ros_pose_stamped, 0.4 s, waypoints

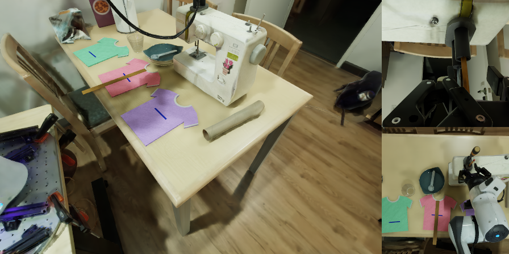R 741 235 373, 73 22 -65, -29 96 0, 46. Camera 351 -428 552, 32 53 -78, 86 -50 1
pose: {position: {x: 0.7415, y: 0.2347, z: 0.3733}, orientation: {x: -0.135, y: 0.899, z: 0.061, w: 0.413}}
gripper: {position: 0.0463}

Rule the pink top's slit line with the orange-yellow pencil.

pose: {position: {x: 0.7555, y: 0.2371, z: 0.3668}, orientation: {x: -0.138, y: 0.897, z: 0.063, w: 0.416}}
gripper: {position: 0.0461}
